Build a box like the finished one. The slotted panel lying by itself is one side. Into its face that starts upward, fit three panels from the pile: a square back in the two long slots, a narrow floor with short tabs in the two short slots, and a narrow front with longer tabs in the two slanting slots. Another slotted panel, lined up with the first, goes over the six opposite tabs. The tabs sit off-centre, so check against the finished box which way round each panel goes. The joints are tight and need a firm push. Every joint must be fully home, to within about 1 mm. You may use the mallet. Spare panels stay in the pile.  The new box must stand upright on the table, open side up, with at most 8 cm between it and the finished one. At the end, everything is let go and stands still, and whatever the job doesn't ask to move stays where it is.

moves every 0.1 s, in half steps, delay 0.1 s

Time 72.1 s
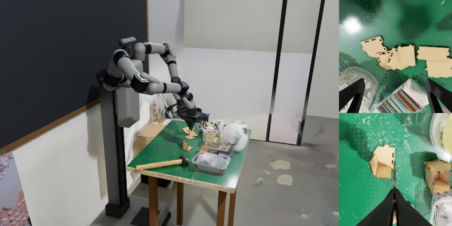C520 R532673658500600499587499450002e462592627 L526681721522596481487522597076e493576795

R504510499501508502498 L500504504
R502512499500506500498 L497504503
R501512497500506500498 L500504504
R499512498501506502498 L500504504
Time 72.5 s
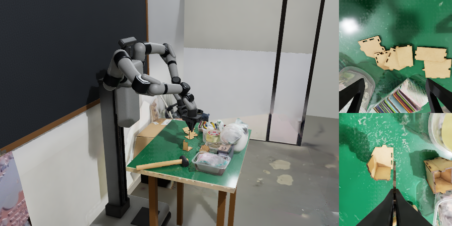C520 R532675658500600499584500446002e463594627 L526681721521596482486521597076e493576795

R501506497 L499504503
L499502503
hold
hold
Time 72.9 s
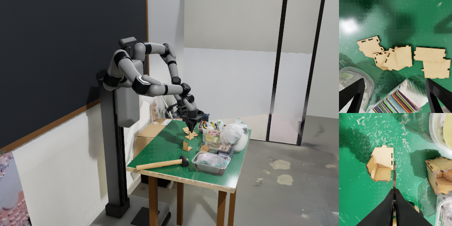C520 R532676658499600499583500445002e464595628 L526681721521596482485521597076e493576795

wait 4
R501514502
R501526502
R501542502
R501546502
R503542503
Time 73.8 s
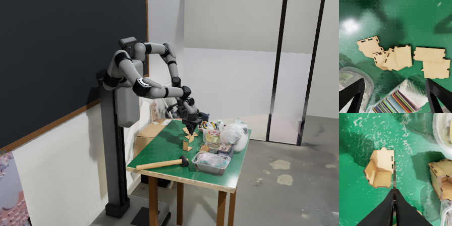C520 R532681658498600499582501443002e464599628 L526681722521596483485521597076e493576795

R502528506
R501522504501498497498
R501520502
R499520503
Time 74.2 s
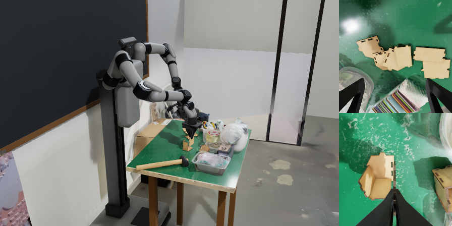C520 R532687658499600500582501443002e465603629 L526681722521596483485521597076e493576795

R501516502
R503512501
R501512504
R501510502
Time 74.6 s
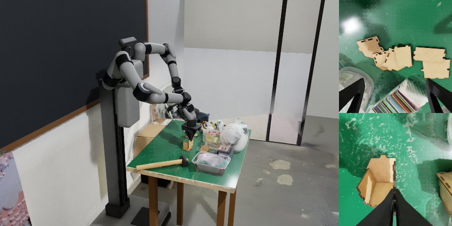C520 R532690659498600500582501443002e465605629 L526681722521596483485521597076e493576795

R499512503
R501508502
R501504502
hold
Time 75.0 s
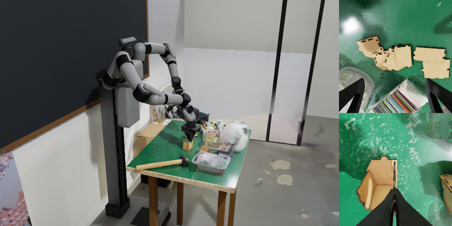C520 R531692659498600500582501443002e465606630 L526681722521596483485521597076e493576795

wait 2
R502502499
R500504500498500501498
R498508501
R500508500
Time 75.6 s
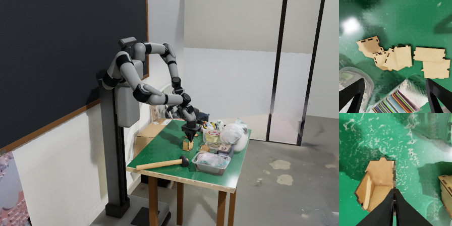C520 R532692659499600500583501444002e465606630 L526681722521596483485521597076e493576795

R497510499
R497512499
R497510499
R496508500
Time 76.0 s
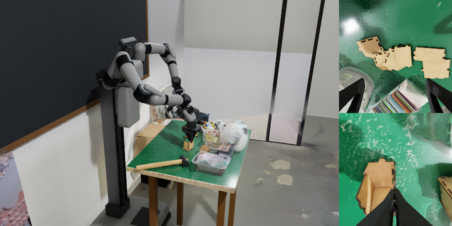C520 R532693659500600499582500443002e465607630 L526681722521596483485521597076e493576795

R494508500
R494508500
R494508500
R494508500
R494508500
R494506502
R494506502
R494506502
R494506502
R494506502
R494506502
R492496503
R494486502
R498488501503496509498
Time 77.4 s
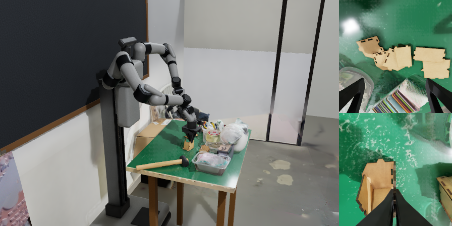C520 R532693659500600499582500443002e465607630 L526681722521596483485521597076e493576795

R504492500508492516498
R509494497504494511498
R506492500
R503494503
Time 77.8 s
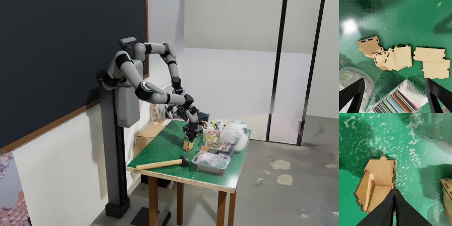C520 R532693659492600502584508446002e467604632 L526681722521596483485521597076e493576795

R503496501
R503496501
R503496501
R503496501
R502496499
R502496499
R502496499
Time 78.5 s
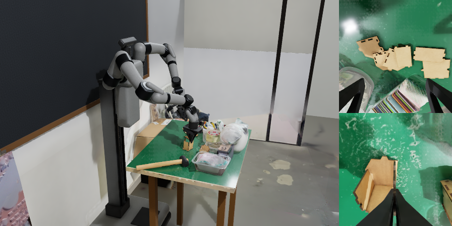C520 R532693659492600502584508446002e467604632 L526681722521596483485521597076e493576795

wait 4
R498500501499508496498
R496504500500516494498
R496510501500512496498
R494516500
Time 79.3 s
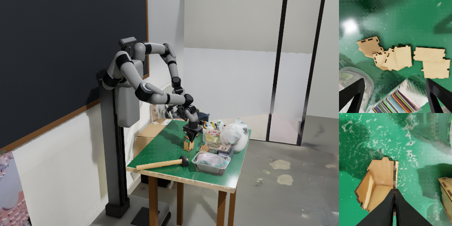C520 R533693659494600502581505442002e467606632 L526681722521596483485521597076e493576795

R496510501
R496510501
R496510500
R496510500
R495508498
R495508498
R496508500
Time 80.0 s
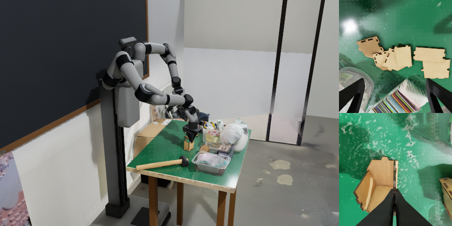C520 R533693659495600502581505441002e467607631 L526681722521596483485521597076e493576795

R496508500
R496508500
R496508500
R495508498
R495508498
R496508500
R498504501497504497499
R498502501495508491499
R495506504496504495499
R494510502
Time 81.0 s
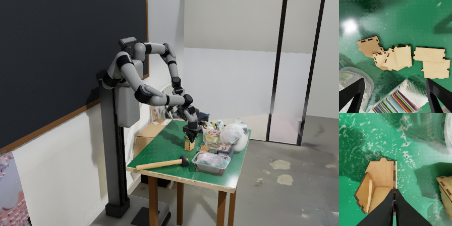C520 R533694659499600500579501439002e466608631 L526681722521596483485521597076e493576795

R497506503
R496506500
R495506498
R495506498
R495506498
R495506498
R495506498
R495506498
R496506500
R494504500
R494506500
R496504500
R496504500
R496504500
R496500500 L501500502501498502500
R496496500 L500502504501494502500
R496490500500496500499 L500502506505488507500
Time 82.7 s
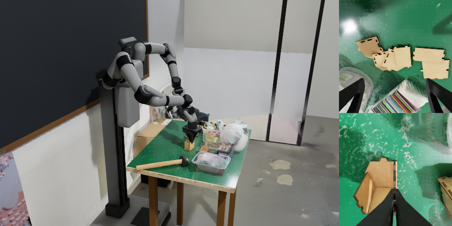C520 R533694659499600499579501439002e466609631 L526681722520597483484520597076e493576795

R497484503500490500499 L502502510508482510500
R496486500501478502499 L504502511509478514500
R499486503500466500499 L503504514510474516500
R501486502499460498498 L502506516511474517500
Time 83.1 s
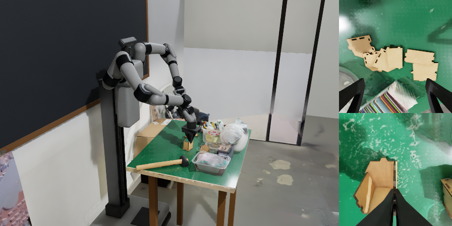C520 R531694659497600500585502448002e465606630 L526682725514599491471513595076e494576795

R503486501501460497498 L501506515511474517500
R503486501502462499498 L503506514510478516500
R502486499499462498498 L502504510509480512500
R502486499499460498498 L500504504505488507500
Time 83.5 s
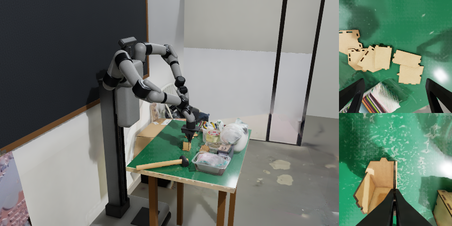C520 R530694660498600500596502473002e464600629 L526683728503600500454502589076e495577794

R503486501499460498498
R503486501499460498498
R504486499499460498498
R503486497499460498498
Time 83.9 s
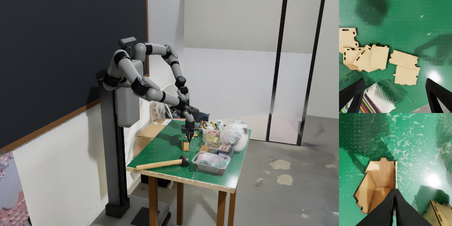C520 R529694661498600500600502502002e462596628 L526683728501600501451500587076e496578793

R505486496497462499498
R504486494497462499498
R505486496499462496498
R505486496499460496498
